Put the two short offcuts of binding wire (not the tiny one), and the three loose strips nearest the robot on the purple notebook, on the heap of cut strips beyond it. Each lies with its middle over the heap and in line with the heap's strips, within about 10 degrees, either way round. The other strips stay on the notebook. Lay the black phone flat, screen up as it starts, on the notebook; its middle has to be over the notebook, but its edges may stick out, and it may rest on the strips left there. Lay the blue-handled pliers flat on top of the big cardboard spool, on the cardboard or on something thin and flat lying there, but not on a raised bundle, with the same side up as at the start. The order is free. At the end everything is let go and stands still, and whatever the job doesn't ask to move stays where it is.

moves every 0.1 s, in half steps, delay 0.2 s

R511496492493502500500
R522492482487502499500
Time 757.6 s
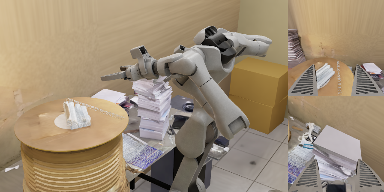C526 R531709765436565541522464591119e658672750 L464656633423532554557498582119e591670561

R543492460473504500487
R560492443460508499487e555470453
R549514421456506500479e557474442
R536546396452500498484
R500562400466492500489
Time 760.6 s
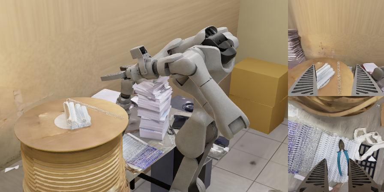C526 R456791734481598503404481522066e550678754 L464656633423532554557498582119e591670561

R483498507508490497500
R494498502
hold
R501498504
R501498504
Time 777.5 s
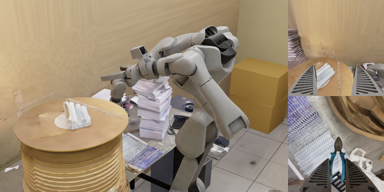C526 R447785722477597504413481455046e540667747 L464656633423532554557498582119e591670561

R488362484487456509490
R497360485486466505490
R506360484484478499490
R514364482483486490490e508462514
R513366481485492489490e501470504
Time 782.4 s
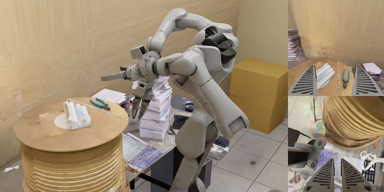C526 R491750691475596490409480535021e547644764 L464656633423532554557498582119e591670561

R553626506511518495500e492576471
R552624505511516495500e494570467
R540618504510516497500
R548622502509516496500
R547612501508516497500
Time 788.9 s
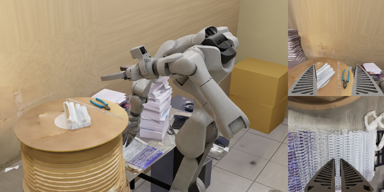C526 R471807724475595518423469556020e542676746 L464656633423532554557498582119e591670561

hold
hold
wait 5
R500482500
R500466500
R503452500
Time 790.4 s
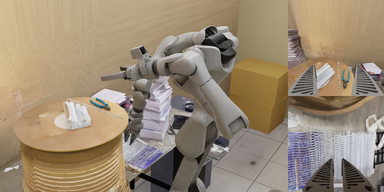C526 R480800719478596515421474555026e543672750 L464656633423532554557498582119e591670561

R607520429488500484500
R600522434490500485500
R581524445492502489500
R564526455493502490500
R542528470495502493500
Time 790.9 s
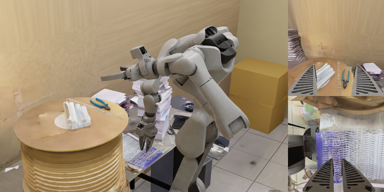C526 R504805703490599507419488557026e547677751 L464656633423532554557498582119e591670561

R529530479
R515524490
R505514497
R498506501
hold
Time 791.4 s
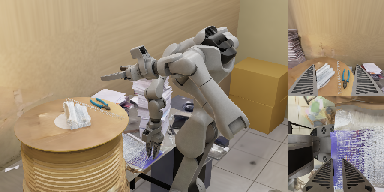C526 R510811699493600505419491558026e549682750 L464656633423532554557498582119e591670561

R503500498
R507500495
R510500493
R515500490
R514494492e494490502
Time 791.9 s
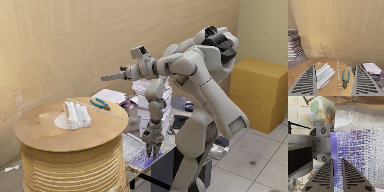C526 R510811698492600505419490557026e549682749 L464656633423532554557498582119e591670561

R511488495e491484504
R493488505
R480490514
R484494512
R487496509
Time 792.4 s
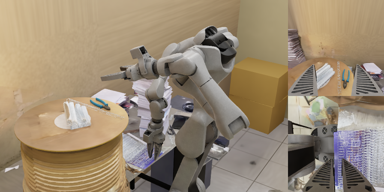C526 R512810697494600504419492558026e548681750 L464656633423532554557498582119e591670561

R493498505
R493498505
R493498505
R495498503
R497498502
hold
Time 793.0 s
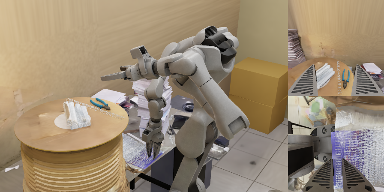C526 R511810698493600505419492558026e548680750 L464656633423532554557498582119e591670561

hold
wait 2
R498506501
R497514502
R500516500
R505514497
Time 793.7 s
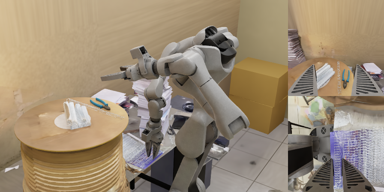C526 R509810699492600505419491558026e548680750 L464656633423532554557498582119e591670561

R507508495
R505504497
R505504497500500500495
R505504497500500500495
R505502497499500498494
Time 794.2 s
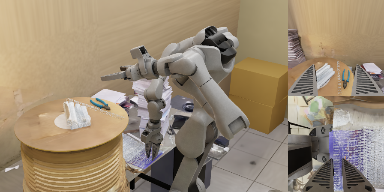C526 R509812699492600505419491558024e548681749 L464656633423532554557498582119e591670561

R503502498499500498494
R500500500500500500494
R500500500500500500494
R502500499500500500495
R502500499500500500495
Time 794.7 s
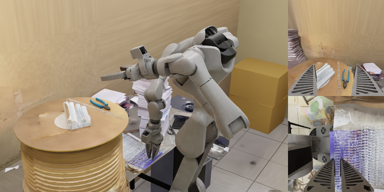C526 R510812699493600505419491558017e548681749 L464656633423532554557498582119e591670561

R502488499500500500507
R502476499
R498466501
R492464503
R495476503
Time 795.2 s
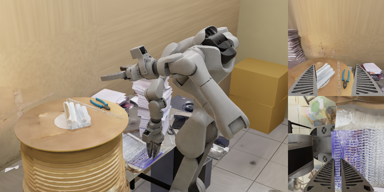C526 R511809698493600505419491557017e548680750 L464656633423532554557498582119e591670561

R495488503
R496494501
R496494501
R496494501
R497494500
hold
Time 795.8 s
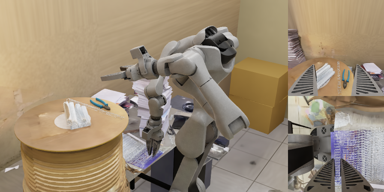C526 R510806699493600505419491558017e547678751 L464656633423532554557498582119e591670561

hold
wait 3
R487490506
R476480515
R445474537
R419474555
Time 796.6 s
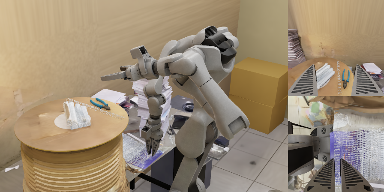C526 R509804700494600505419492558017e546676751 L464656633423532554557498582119e591670561

R395480570
R386490574
R395504570
R405514560
R439530538
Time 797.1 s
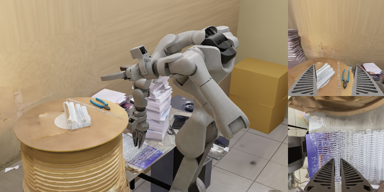C526 R485801715494600505419492558017e541670750 L464656633423532554557498582119e591670561

R465540520
R492540503e507538478
R502532499e508532487
R508520497
R504510499
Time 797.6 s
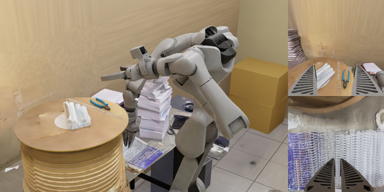C526 R476808721492600505419491558017e540673744 L464656633423532554557498582119e591670561

R502506499500498500514
R502504499500498500510
R502504499500498500505
R502504499
R503504500
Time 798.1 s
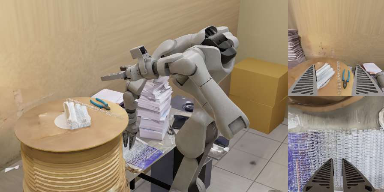C526 R476808721493600505419491558026e540674744 L464656633423532554557498582119e591670561

hold
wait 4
R500482500
R500462500
R503452498
R509452491
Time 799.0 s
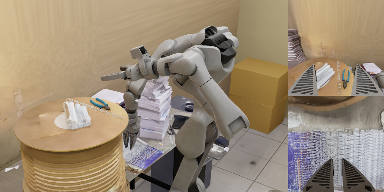C526 R477806721493600505418492557026e540673745 L464656633423532554557498582119e591670561

R538472473
R560490460
R590508444
R608518431
R600528437
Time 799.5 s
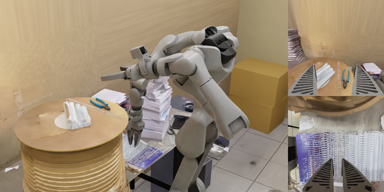C526 R488801713491599506419489557026e543672750 L464656633423532554557498582119e591670561

R582532449
R553534465
R533534474
R514524488
R505516497
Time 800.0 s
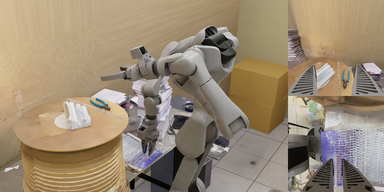C526 R505809702493600505419491558026e548680751 L464656633423532554557498582119e591670561

R499506498
hold
R504500495
R508500494
R511498492e494492499
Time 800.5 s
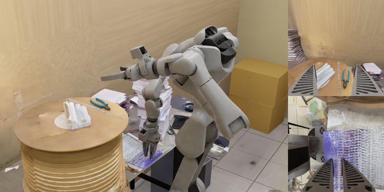C526 R506811702492600505419491558026e549682750 L464656633423532554557498582119e591670561

R515498490e493490500
R511492492
R507486495
R495488506
R482490516
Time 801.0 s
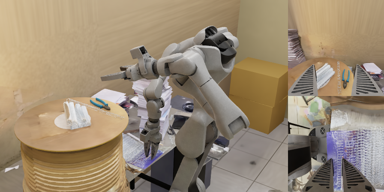C526 R508811700493600505419491557027e548681750 L464656633423532554557498582119e591670561

R484494512
R487496506
R494496502
R494496502
R495496503
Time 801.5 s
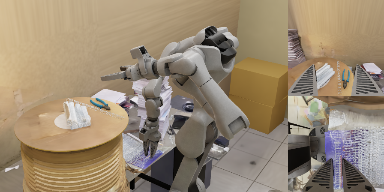C526 R506810701493600505419492558027e548680750 L464656633423532554557498582119e591670561

R495496503
R496498501
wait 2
R498506501
R498514501
R502514499
R507514495
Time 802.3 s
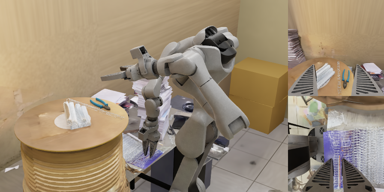C526 R505810702492600505419491558027e548680750 L464656633423532554557498582119e591670561

R505510497
R505506497
R506504498499500498495
R506504498499500498495
R504504499500500500494
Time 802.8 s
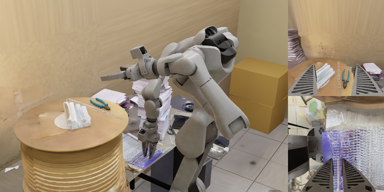C526 R505811702493600505419491558024e548680749 L464656633423532554557498582119e591670561

R503504498500500500494
R503502500500500500494
R501502502500500500494
R500500500500500500495
R502500499500500500495
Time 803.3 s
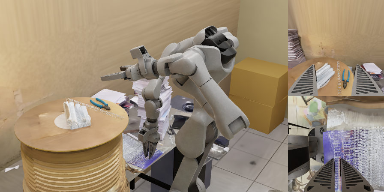C526 R505812702493600505419491558016e548681749 L464656633423532554557498582119e591670561

R502488499500500500507
R500476500
R500466500
R496462501
R496476501
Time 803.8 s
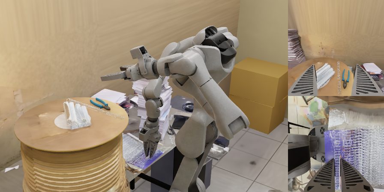C526 R506809702493600505419491558016e548680750 L464656633423532554557498582119e591670561

R496488501e490486500
R496492498e492490499
R494494499
R498496497
R498496497
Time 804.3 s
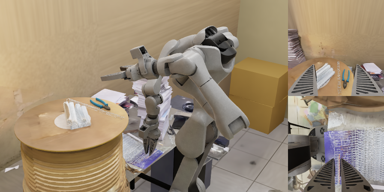C526 R506806702493600505419491558016e547677751 L464656633423532554557498582119e591670561

hold
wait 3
R487488506
R477476516
R446470538
R418472558
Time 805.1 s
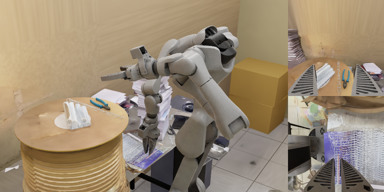C526 R504804702493600504419492558016e545675751 L464656633423532554557498582119e591670561

R398486567
R401504568
R430528547
R460544526
R490542507
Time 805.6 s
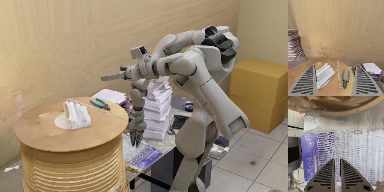C526 R483802717492600505419491558016e541670749 L464656633423532554557498582119e591670561

R503532500502498499495
R506520501502496499495
R507512500500498500495
R500500500500500500495
hold
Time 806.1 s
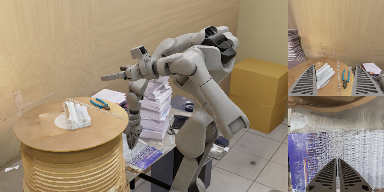C526 R481808717492600505419491558001e540673746 L464656633423532554557498582119e591670561

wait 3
R502502499500500500507
hold
R500484500500500500515
R501468502500500500515
R506460505500498500500
R514458510503496500495
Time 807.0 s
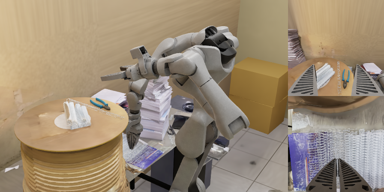C526 R481805717493600505419491558012e541671748 L464656633423532554557498582119e591670561

R542474517504486499495
R566490524503478498500
R593504537507472495500
R607508540508466497500e539480555
R617508540508464497510e544480555
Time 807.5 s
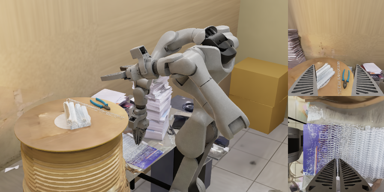C526 R496801721494600507411492545006e544663756 L464656633423532554557498582119e591670561

R625510541508464494510
R619508543505464494516
R614508539504464495512
R599504540504466495506
R590502537500470493500
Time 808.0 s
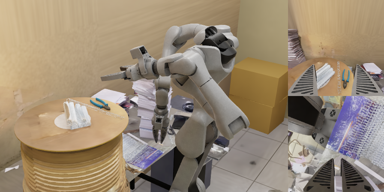C526 R527804732496599512401495512025e552657767 L464656633423532554557498582119e591670561

R558500533498478494500e523472523
R534498527497486495500e521476519
R519500516498494497500
R506498505
hold
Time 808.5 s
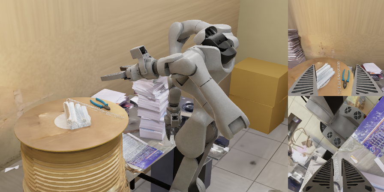C526 R541805739499599511400500495026e556651771 L464656633423532554557498582119e591670561

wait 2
R502502513507496500500
R503506525516494501500
R504514537524490503500
R507522541527488503500
R508526531520492501500
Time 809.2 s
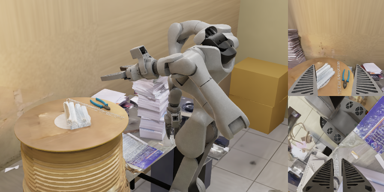C526 R541805745497598521401499490026e554654769 L464656633423532554557498582119e591670561

R507528517512496499500
R503524508
R505520504
R504518502
R503516500
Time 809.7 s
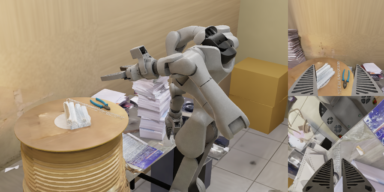C526 R541811751495595531401500486026e552662765 L464656633423532554557498582119e591670561

R503510500
R504506499
R503504498
R503502498
R503502498
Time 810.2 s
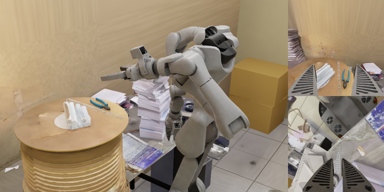C526 R541813751495595531401500486026e552663765 L464656633423532554557498582119e591670561

R504502499
R503502498
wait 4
R500500500500500500495
R500500500500500500495
R500500500500500500494
R500500500500500500494
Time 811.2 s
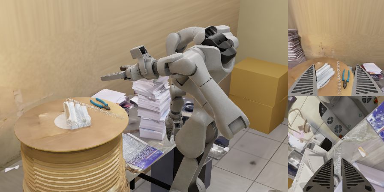C526 R541813751495595531401500486021e552663765 L464656633423532554557498582119e591670561

R500500500500500500494
R500500500500500500494
R500500500500500500495
R500500500500500500495
R500488500500500500507
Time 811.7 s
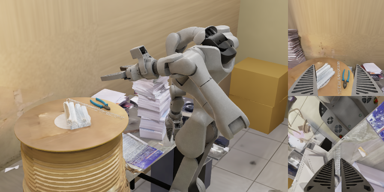C526 R541813751495595531401500486018e552663765 L464656633423532554557498582119e591670561

R500476500
R496466505
R495464506
R493478505
R493490505
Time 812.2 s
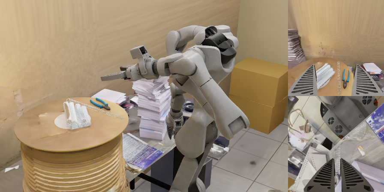C526 R543808750496595530401500485018e552660766 L464656633423532554557498582119e591670561

R495494503
R497496502
R497496502
R497498502
hold
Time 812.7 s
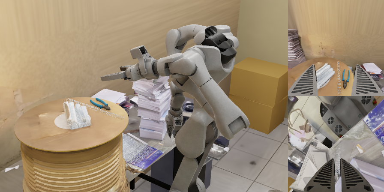C526 R542807751496595531401500485018e552659766 L464656633423532554557498582119e591670561

hold
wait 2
R501494484494508499500
R504488470492514499500
R495484445487528492500
R487482423484542487500
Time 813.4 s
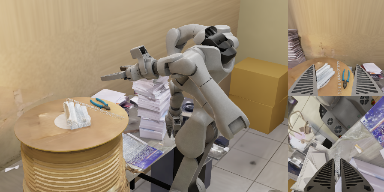C526 R541806748497596528400500491018e552659766 L464656633423532554557498582119e591670561

R448488419484550487500
R431498419485556486500
R409504437493552493500
R401504457502544496500
R396500481511534502500
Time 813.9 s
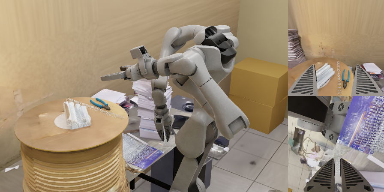C526 R526802728515598512407510535018e548662760 L464656633423532554557498582119e591670561

R389498493515528507500
R406508496513520508500
R420516491512516506500
R451526486507508503500e477524430
R467534482e487522443
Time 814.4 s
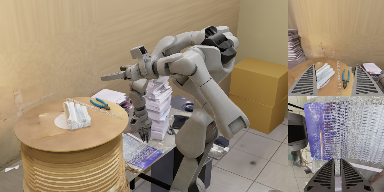C526 R499802727514597519418501558018e539671744 L464656633423532554557498582119e591670561

R490532485
R497526492
R503516500
R503508500
R502504503502498499514
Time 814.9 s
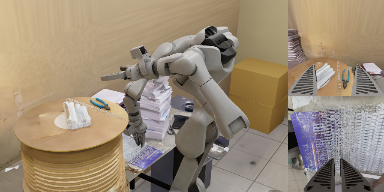C526 R494807724513597519419500559018e536675735 L464656633423532554557498582119e591670561

R502504503502498499509
R501504502
hold
hold
hold
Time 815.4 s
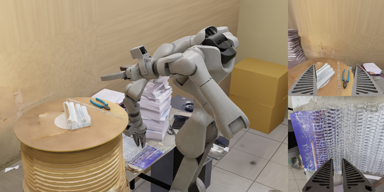C526 R495808724514597520418500558027e536675735 L464656633423532554557498582119e591670561

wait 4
R500484500
R500468500
R506454501498502501500
R513452501497502502500
R536468502491504504505
R558486498485506506505
